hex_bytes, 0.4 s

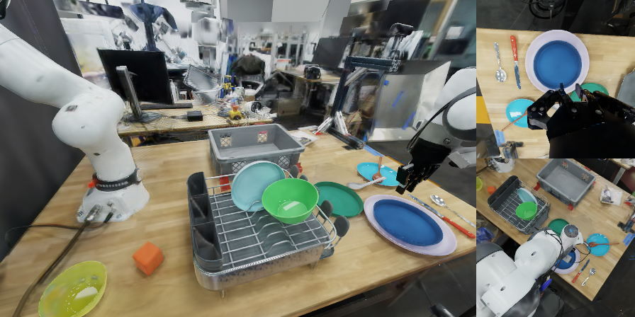R 530 395 451, -2 100 -3, -95 -3 -30, 35. Camera 528, 1 54 84, 100 -2 0

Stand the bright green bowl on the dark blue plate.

752AC37187DE83180389F
